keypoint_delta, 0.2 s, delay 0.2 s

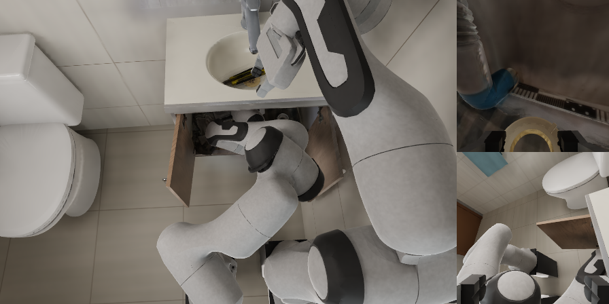R 56 534 347, -48 74 -48, -6 52 86, 78. L 8 1108 602, -25 71 66, 93 0 36, 40. Camera 1199, -2 94 33, 100 2 0

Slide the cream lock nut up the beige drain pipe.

R500500500500500500500500500 L499498497492497500503496504
